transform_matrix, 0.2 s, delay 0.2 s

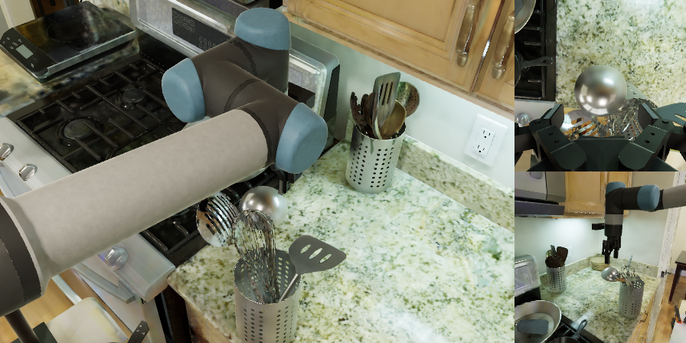R 526 108 303, 0 0 -100, 10 -100 0, 85. Camera 60 -330 943, 51 50 -70, 69 -72 0
matrix: 0.995 0.098 -0.002 0.526 0.098 -0.995 -0.004 0.108 -0.003 0.004 -1.000 0.303; gripper: 0.085

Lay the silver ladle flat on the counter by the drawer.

matrix: 0.996 0.092 -0.005 0.528 0.092 -0.996 0.001 0.107 -0.005 -0.001 -1.000 0.290
